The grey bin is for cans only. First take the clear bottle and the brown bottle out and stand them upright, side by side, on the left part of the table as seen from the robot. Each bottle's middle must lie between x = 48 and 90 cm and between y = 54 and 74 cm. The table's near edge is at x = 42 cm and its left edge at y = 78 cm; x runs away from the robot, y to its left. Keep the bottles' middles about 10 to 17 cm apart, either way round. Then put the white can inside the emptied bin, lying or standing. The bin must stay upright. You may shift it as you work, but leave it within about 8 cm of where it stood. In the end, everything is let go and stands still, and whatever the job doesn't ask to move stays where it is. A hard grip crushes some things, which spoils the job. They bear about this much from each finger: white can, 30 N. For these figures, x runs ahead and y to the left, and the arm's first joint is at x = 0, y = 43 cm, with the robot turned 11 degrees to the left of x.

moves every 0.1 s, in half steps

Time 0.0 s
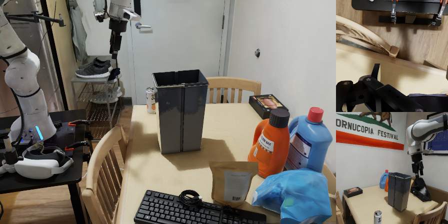C530 R439608556476596487473506596088e338535547

R515500497501512497460
R529500493498522494460
R557498489500544488460
R580498483499560484469
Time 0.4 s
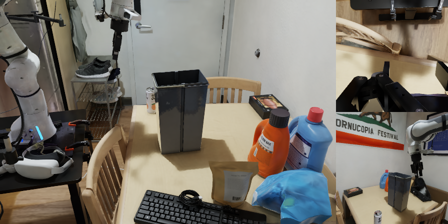C530 R443608555478597488485509598060e340535547

R607498477501580483478
R627500474502594482488
R640500473505604482500
R646500471506610484500
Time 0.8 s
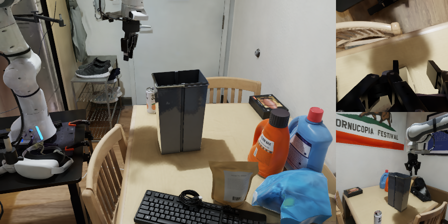C530 R459607551485599497531507595043e350535548

R649502471508612487500
R649502471511612491500
R650506473513612494500
R652508472514610496500
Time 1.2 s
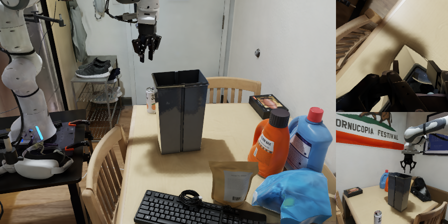C530 R477607548492599507573501568043e363538547

R652514472516610499500
R652516472518610502500
R650522470522610505500
R652524469523610506500
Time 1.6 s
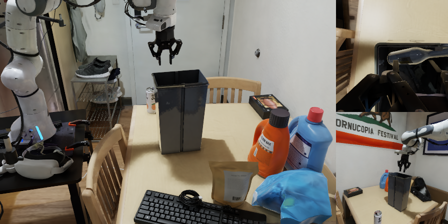C530 R499610543501598519599497512043e380545546

R642524471523600509500
R629524475521590510500
R605520481518570510500
R582514487515556509500
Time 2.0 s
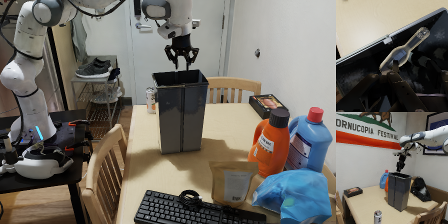C530 R515614539507596526596501472043e393553543

R552506492512536507500
R527500497509520506500
R509496499506510506500
R498494501505506504500
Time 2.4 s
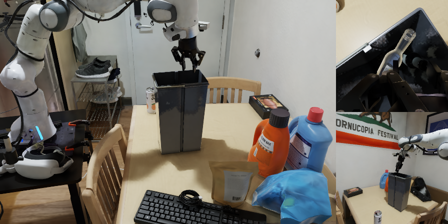C530 R522615538510596528591503459043e399558542

R496494501505504504500
R494498502505502504500
R494500502505502504500
hold
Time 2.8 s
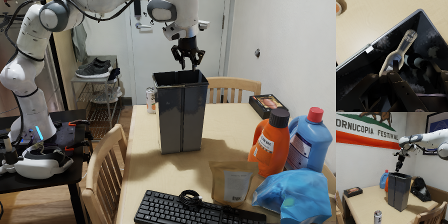C530 R522614539509595529590505458043e399558542

hold
hold
hold
hold
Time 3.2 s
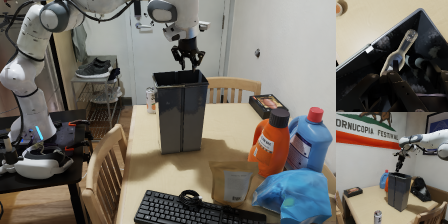C530 R522615538508595530590505457043e400559542

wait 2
R498514501
R498528504
R499558506
R498582508499498498500
R499598510
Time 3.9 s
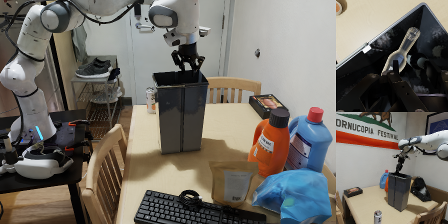C530 R522622538507595530590507456043e400559542

R500606514499496496500
R497604517499494496500
R495602515498494494500
R495600515498496494500
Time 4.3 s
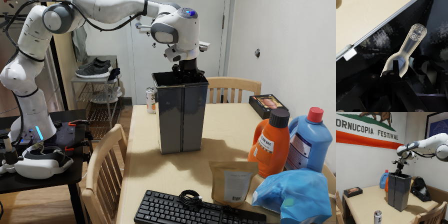C530 R522637540506595530590508457043e401560543

R494598516498496494500
R497594517498496494500
R499590517498496494500
R502576518498496494500
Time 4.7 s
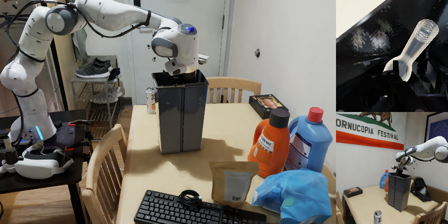C530 R522651542506595531590509457043e403562544

R504564517498496494500
R505548516497496492500
R506538513497494492500
R505528511497494492500
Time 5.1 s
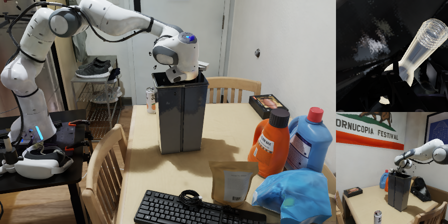C530 R522658544506595530590508457043e405564544

R504520509498496494500
R502514506498496494500
R501508504498496494500
R501506504497496492500
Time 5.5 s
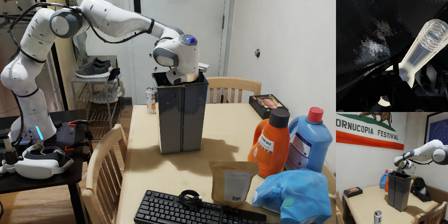C530 R523660544506595531590509457043e405565545

R502506503497496492500
R502506503497496492500
R501504504498496494500
R497500507
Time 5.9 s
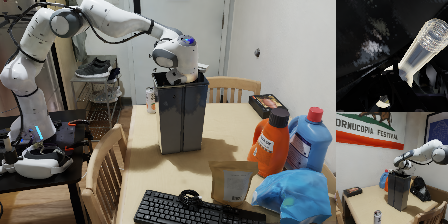C530 R523661544507595530590506458043e405565545

R496496505
R495492503500498500460
R494492502500500500460
R494494499500500500461
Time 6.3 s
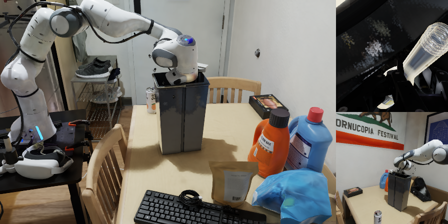C530 R523661545508595530591505459031e405564545

R496496498500500500469
R498498497500500500469
R499500498500500500470
hold
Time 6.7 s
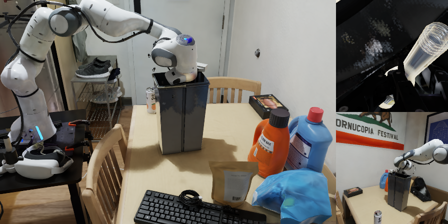C530 R523660545508595530591505458030e404563545

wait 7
R499490496
R497482495
R495460492
R492442488
R486414483
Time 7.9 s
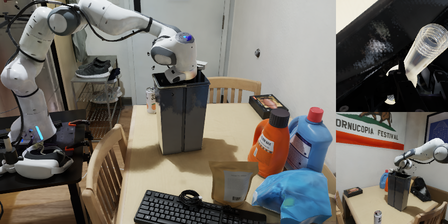C530 R523657545509595530591504458027e403562545

R480394480
R475378476503500501473
R472370473504502499474
R469364470510502493474
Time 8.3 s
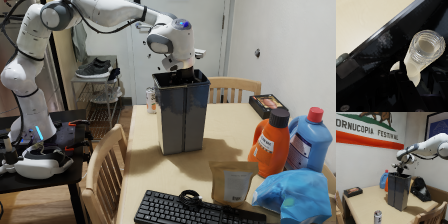C530 R521645543511594531591503458025e399558544

R466364470515502490490
R462362475518502488490
R459360477519504485490
R456350484516504485490
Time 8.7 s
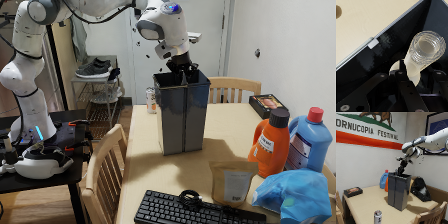C530 R518623537520590538590498457025e389550542

R452342489515504486490
R448330494512504485490
R447322496510504486490
R446320497509506485490
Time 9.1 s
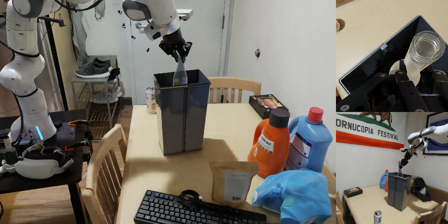C530 R514603535528587541589492455025e380544541

R448318498509508485490
R450320497510510486490
R453320498510510486490
R468326521509510489490
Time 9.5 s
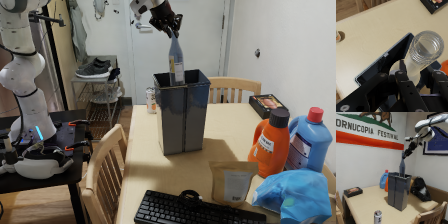C530 R507578535538582542587484453025e368539542

R486332545508512490490
R518372589508514495490
R545410626507514500490
R567452650505514504490
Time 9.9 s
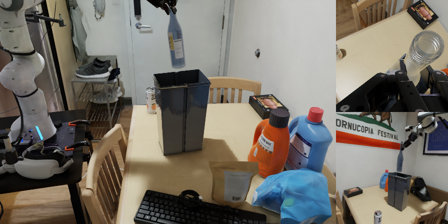C530 R505556548544578544584482448025e364538544

R585476655503516505490
R596490650501516504490
R602494644501518504490
R603504638501518504490
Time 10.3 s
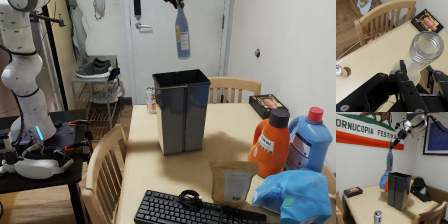C530 R513557570544579543582484445025e370540547

R605510637501518504490
R605532630501518504490
R604550625502518506490
R600578612502518506490
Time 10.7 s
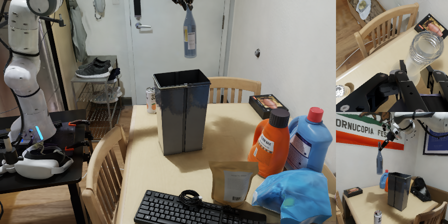C530 R525565593543580541580487441025e383546554

R595596598500518507490
R587616577500516507490
R580626563500514507490
R567636544500514507490
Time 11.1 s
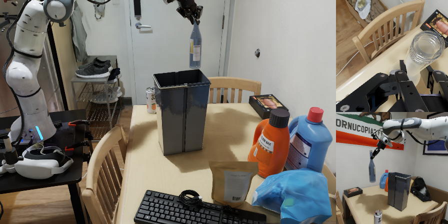C530 R535585606541582539578491438025e392553559

R560642533501512509490
R551646526501512509490
R545648525501512509490
R541650526501512509490
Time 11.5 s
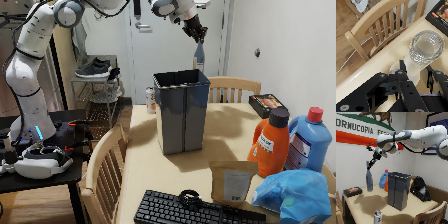C530 R541610609538585537576494435025e400560562

R540650529501510509490
R535648527503510508490
R534646526504508507490
R526624521505508504490
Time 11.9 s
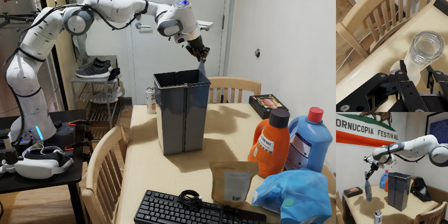C530 R545634611535587535575497433025e406567564

R520604516506506501490
R516574513504504499490
R512554511
R509536511
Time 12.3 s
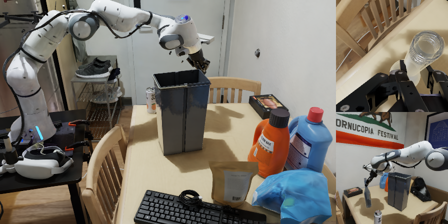C530 R546649612534587535573498432025e409572566

R509528511
R509524511
R509520511
R509516511
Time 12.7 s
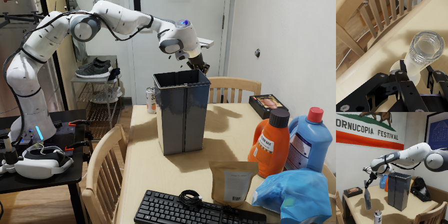C530 R546654612534587535573498432025e410574566

R509510511
R509504511
R508500509
R508500509
R508500509
R508500509
R508500509
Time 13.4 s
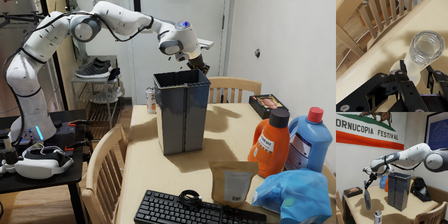C530 R546655612535587535573498432025e410574566

R507500507
R507500507
R506500506
R507500503
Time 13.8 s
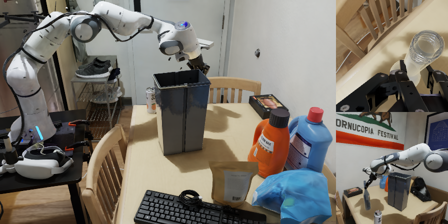C530 R546655613535586536573499432025e410574566

R506500501
R504500499
hold
hold
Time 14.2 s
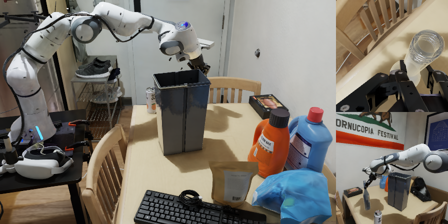C530 R547655613536586536573499432025e411575566

hold
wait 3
R497488499
R497474499
R496470501506500494490
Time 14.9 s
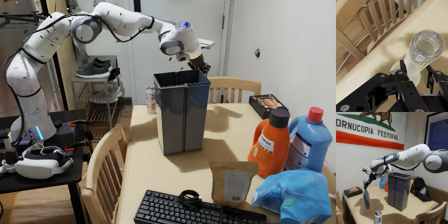C530 R548654613536586537573499432025e411575566

R496468501509498489490
R494480502514498481490
R487492499515500478490
R481506496511500483490
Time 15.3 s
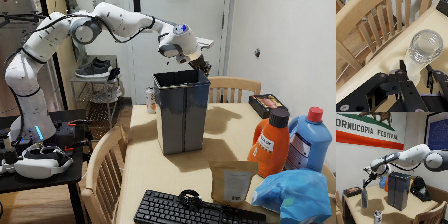C530 R550653614543579543573498432025e411575564

R473514496507500488490
R473508496503500493490
R476500497
R475500495
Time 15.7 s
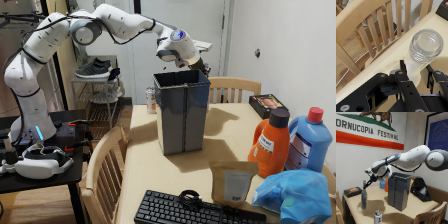C530 R550655614545576546573497432025e411574562

R475500495
R477500494
R477500494
R477498494498500501533
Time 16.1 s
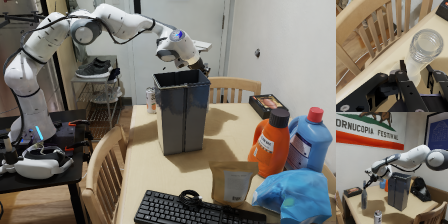C530 R550655614546576546573497432025e411574562

R478496495498500501533
R482494495498500501533
R483500497499500503524
R484502494498500504515
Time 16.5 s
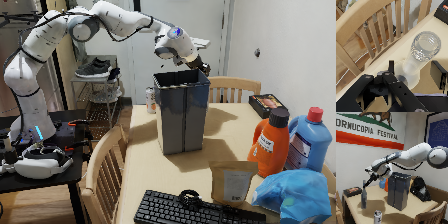C530 R548651614547576546573496432055e409571562

R486502493498500504505
R483482489
R481462486
R475430476494494502500
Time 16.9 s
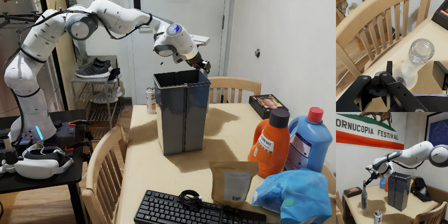C530 R548647614548575546573495432058e408569562

R467406469488488500500
R460388454470468491500
R459378441455450482500
R457390428441432472500
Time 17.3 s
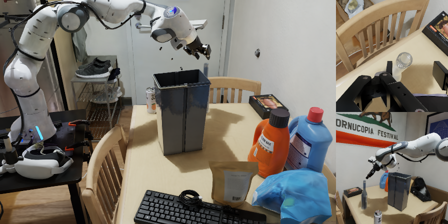C530 R546625609549575544582478447058e400560559

R457404420430420467500
R459434417425412466486
R462458417422408465486
R466480419422406465489
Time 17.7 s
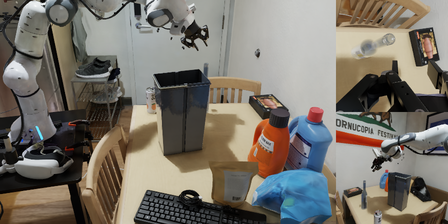C530 R542609598549579538585448498044e393553555

R469494420421406468500
R470506422421404471500
R468510423422404472500
R469512420421402475500
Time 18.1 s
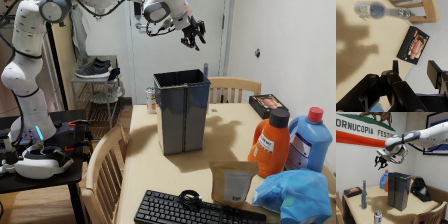C530 R539605588549582530559443557043e390550552

R468514418421402475500
R467516417421400478500
R467518417422400480500
R467518417421400482500
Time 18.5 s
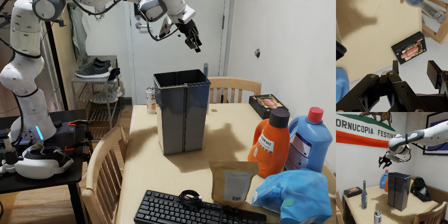C530 R536604577549584523511468594043e386547550

R468520416421400485500
R468520416422400487500
R470522414421398490500
R470524414422398491500
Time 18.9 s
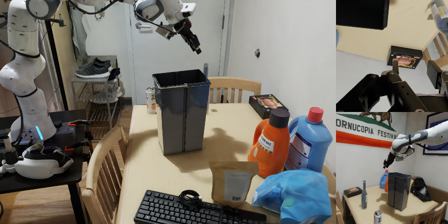C530 R533605567548586515459507591043e382545547

R472524413421398492500
R472526413422398494500
R473526415423398496500
R474526414422398498500
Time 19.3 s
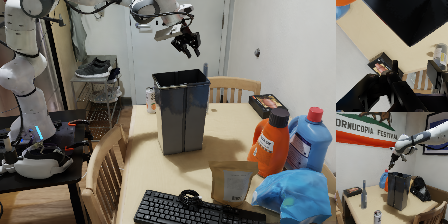C530 R529607556547588507421538548043e379544546

R476526413423398500500
R479528413425396502500
R480528415426396503500
R483528420433406503500
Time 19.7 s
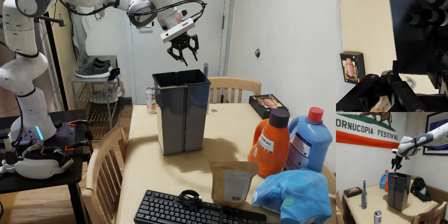C530 R526610546545589500411545492043e377543544

R488526427437416503500
R491522439450434504500
R494518451459448503500
R499512465475470502500
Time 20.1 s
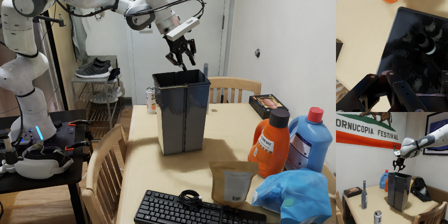C530 R523613538544589493424534445043e376542543

R502508474486484500500
R503506479492494498500
R504504481
R504504481
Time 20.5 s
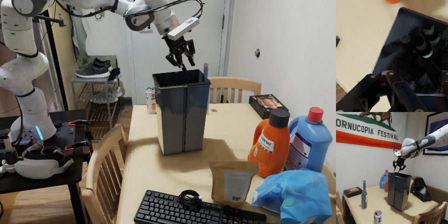C530 R523613538545589493427532439043e375542543

R507504481
R506504484
R507504488
R507504496
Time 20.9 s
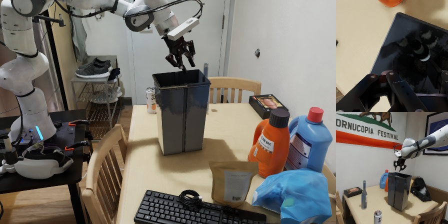C530 R523613536545589491427531439043e375542543

R506504498
R506504501
R506504501
R506504501
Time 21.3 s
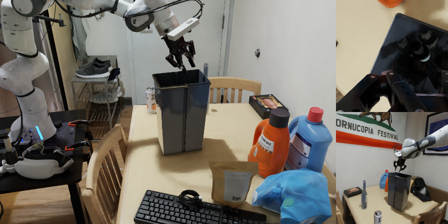C530 R523614535545589491427531439043e375542543

R506502501
R504500502
R504498502
R504498502
R504496502
R504496502
R504498502
